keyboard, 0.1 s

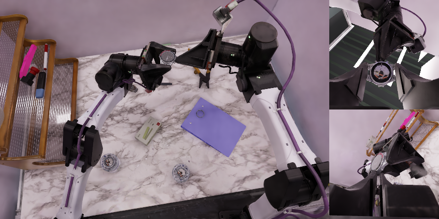R 38 497 361, -97 -1 26, 14 80 58, 5. L 6 512 362, 95 -18 -25, 26 5 96, 50. Camera 891, -1 92 39, 100 1 0

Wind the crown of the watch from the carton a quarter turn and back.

R> r1 i4 l1 x5 L> d1 w1 k1 j1 x42
